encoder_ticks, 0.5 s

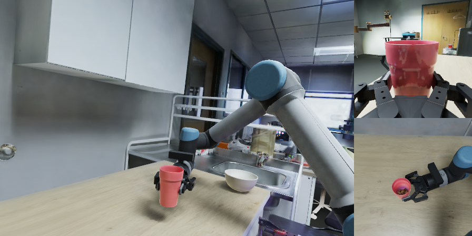R joints -193 -50 88 -41 -33 183, 520 226 104, -34 94 -4, 94 34 0, 60. Camera 192 743 347, 53 -84 -5, -84 -54 10
-152,1481,3048,1576,1667,4132,60

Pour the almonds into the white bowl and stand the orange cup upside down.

-199,1506,2999,1605,1631,4035,20
